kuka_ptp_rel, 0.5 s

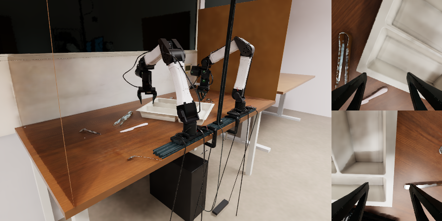R joints 14 84 53 -54 0 -11, 247 -184 85, 7 3 -100, 41 -91 0, 69. L joints -9 112 89 -60 1 30, 392 187 97, 9 -5 -99, -62 -78 -2, 69. Camera -530 913 428, 69 -66 -31, -69 -72 0

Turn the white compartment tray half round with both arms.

R: PTP_REL {A1 -1.53, A2 -3.58, A3 -10.19, A4 6.72, A5 -0.08, A6 -1.29}
R: GRIP(70.4)
L: PTP_REL {A1 2.28, A2 11.53, A3 14.63, A4 -4.84, A5 1.48, A6 19.96}
L: GRIP(69.7)
